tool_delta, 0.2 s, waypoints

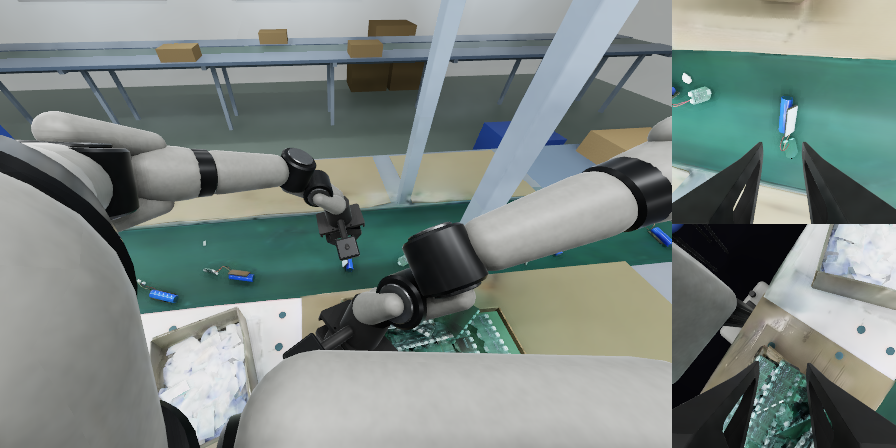R 3 428 106, -33 90 -30, -61 4 79, 42. L 25 485 408, 18 98 5, -97 18 -17, 34. Base. Camera 612, 0 72 70, 100 0 0

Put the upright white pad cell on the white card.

R500499500501500501500 L500494567499503506501 B500500500
